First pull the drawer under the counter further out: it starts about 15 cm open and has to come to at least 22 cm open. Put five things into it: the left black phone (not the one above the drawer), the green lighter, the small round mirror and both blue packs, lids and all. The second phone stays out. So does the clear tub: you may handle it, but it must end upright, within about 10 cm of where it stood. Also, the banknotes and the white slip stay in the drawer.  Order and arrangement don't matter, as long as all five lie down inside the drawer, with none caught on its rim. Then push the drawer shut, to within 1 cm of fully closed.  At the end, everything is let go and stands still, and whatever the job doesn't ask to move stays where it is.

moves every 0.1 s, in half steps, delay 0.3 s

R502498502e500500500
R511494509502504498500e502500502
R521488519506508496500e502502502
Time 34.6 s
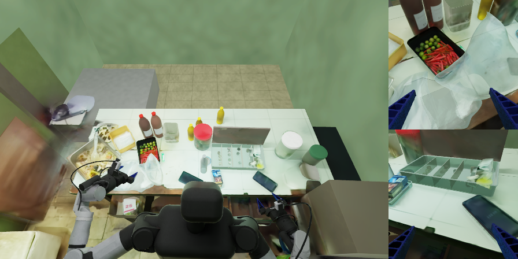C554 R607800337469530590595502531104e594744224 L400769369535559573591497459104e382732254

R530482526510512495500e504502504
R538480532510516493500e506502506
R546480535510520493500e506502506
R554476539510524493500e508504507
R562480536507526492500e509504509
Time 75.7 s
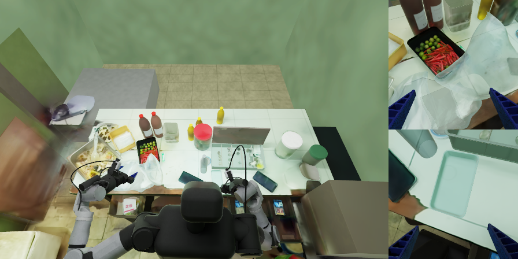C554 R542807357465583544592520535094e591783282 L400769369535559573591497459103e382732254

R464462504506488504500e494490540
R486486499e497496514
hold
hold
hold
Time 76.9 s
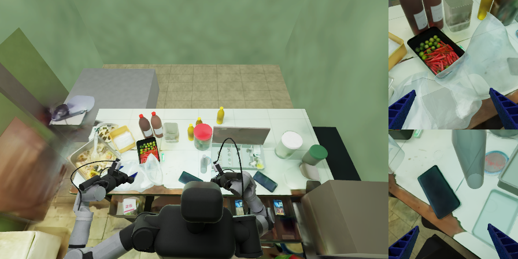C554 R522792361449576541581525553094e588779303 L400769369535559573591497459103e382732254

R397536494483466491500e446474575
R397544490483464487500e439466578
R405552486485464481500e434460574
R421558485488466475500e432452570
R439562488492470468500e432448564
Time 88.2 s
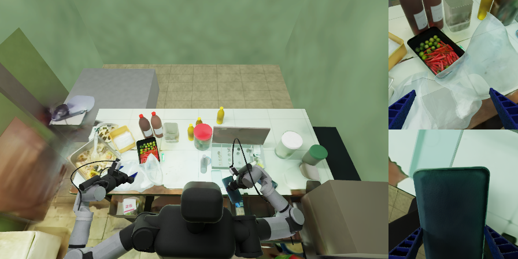C554 R561812350472595514591521536081e615755293 L400769369535559573591497459103e382732254

R610522435491526485490e501490418
R606518433491522485490e499486424
R598512432491520485490e498484430
R588506435491518487490e496482440
R575502441493514486490e495482450
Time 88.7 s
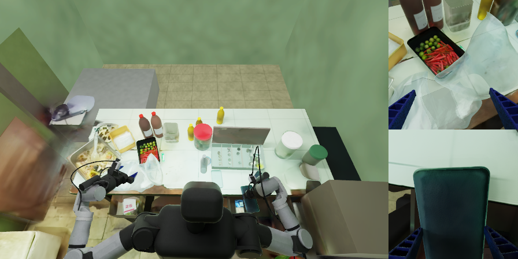C554 R590819337486598513598512513081e616755271 L400769369535559573591497459103e382732254

R561500450493512488490e496484460
R542498461494508492490e496488472
R525500476498504494490e497492484
R511500489e498498492
hold
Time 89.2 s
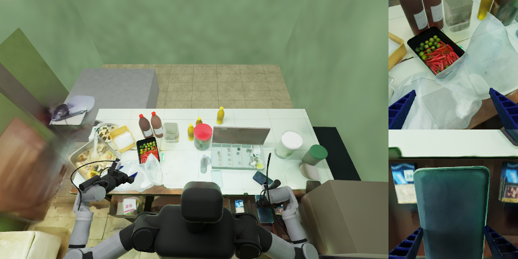C554 R609820323498600508600502501081e616751258 L400769369535559573591497459103e382732254

hold
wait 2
R500512500
R500524502
R498532502e508486506
R498532504e510482507
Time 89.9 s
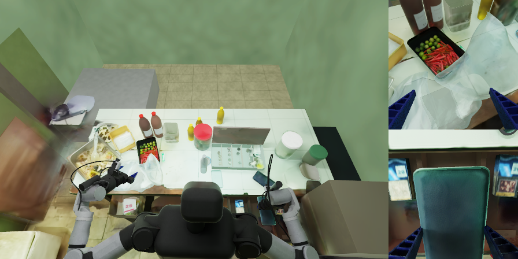C554 R611820321501600507600499499081e615750256 L400769369535559573591497459103e382732254

R500532498
R500530500
R500528504
R498530504
R498530502
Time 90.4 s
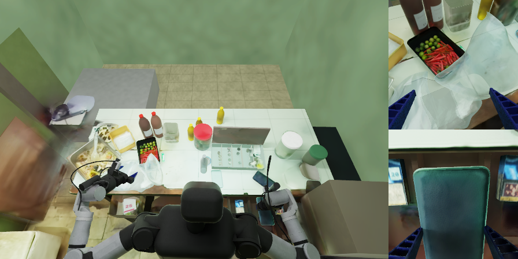C554 R611827322501600507600499499081e616749257 L400769369535559573591497459103e382732254

R498530502
R500530504
R498532504
R498532502
R498530502
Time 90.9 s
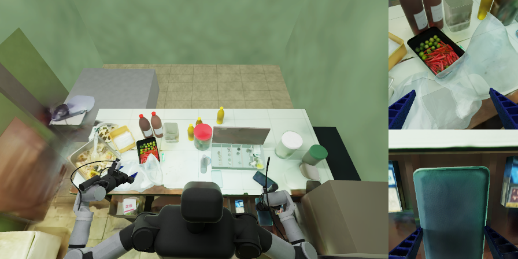C554 R611834322501600507600499499081e615753258 L400769369535559573591497459103e382732254

R500528504
R500528504
R498530504
R498524502
R498524502
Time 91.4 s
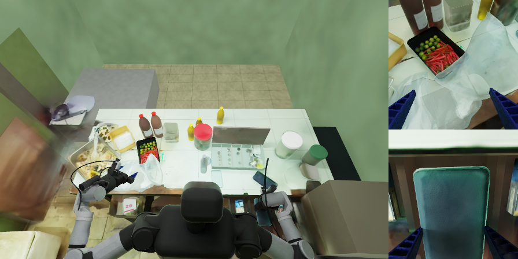C554 R611842323501600507600499499081e614756259 L400769369535559573591497459103e382732254

R500526504
R500530504
R500530504
R498528502
R498522502
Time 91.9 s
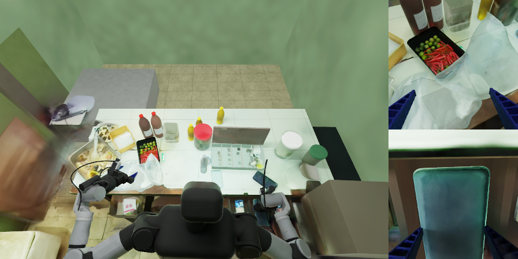C554 R611848324501600507600499499081e612759261 L400769369535559573591497459103e382732254

R500516502
R500508500500500500514
R500504500500500500506
hold
hold
